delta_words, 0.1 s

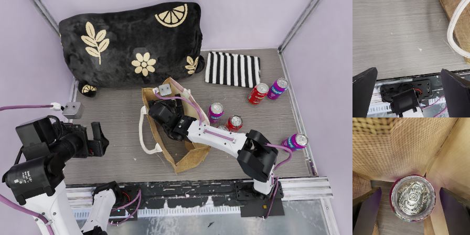R -57 787 364, -19 50 85, 97 -3 23, 77. L -278 612 160, 12 77 63, 99 -12 -5, 85. Camera 910, -1 93 37, 100 2 0

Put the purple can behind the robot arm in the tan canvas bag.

R right 15 down 7 near 7 tipnear 2 cw 1 tipright 5 close 1 L right 0 tipaway 0 open 1
